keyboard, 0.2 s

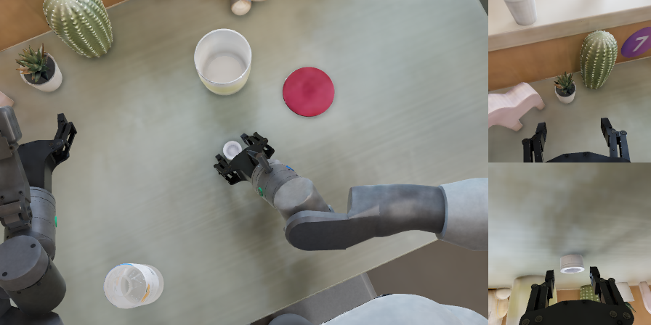R -16 1009 205, -39 79 47, -77 0 -64, 47. L -290 835 201, -21 56 80, 97 0 25, 72. Camera 1038, 0 98 18, 100 0 0

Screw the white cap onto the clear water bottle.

R> a1 f4 w1
